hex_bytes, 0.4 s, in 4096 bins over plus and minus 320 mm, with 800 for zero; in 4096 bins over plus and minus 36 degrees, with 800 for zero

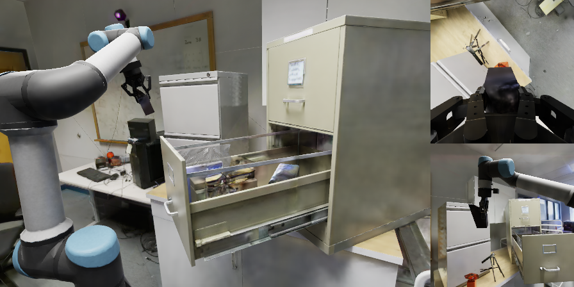R -330 23 1045, 21 96 19, -92 26 -28, 35. Camera 594, -1 23 97, 100 5 0

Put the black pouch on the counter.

546841D7B5C77FC42DFEC
